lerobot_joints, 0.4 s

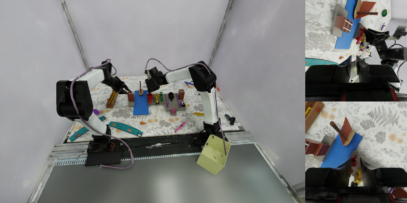R joints 40 116 81 -8 8 7, 409 25 83, 65 37 -67, 49 -87 -1, 27. L joints -6 75 59 -41 27 -47, 291 179 177, 44 -49 -75, 38 -65 65, 17. Camera -381 67 707, 73 -6 -69, -8 -100 0
{"right_j1.pos": 40.2, "right_j2.pos": 115.9, "right_j3.pos": 80.9, "right_j4.pos": -7.7, "right_j5.pos": 8.0, "right_j6.pos": 7.4, "right_grip.pos": 31, "left_j1.pos": -5.5, "left_j2.pos": 75.4, "left_j3.pos": 59.3, "left_j4.pos": -41.1, "left_j5.pos": 26.8, "left_j6.pos": -46.6, "left_grip.pos": 20}

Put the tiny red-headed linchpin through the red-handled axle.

{"right_j1.pos": 34.0, "right_j2.pos": 114.5, "right_j3.pos": 85.2, "right_j4.pos": -13.2, "right_j5.pos": 8.4, "right_j6.pos": 9.4, "right_grip.pos": 53, "left_j1.pos": -5.5, "left_j2.pos": 75.4, "left_j3.pos": 59.3, "left_j4.pos": -41.1, "left_j5.pos": 26.8, "left_j6.pos": -46.6, "left_grip.pos": 21}
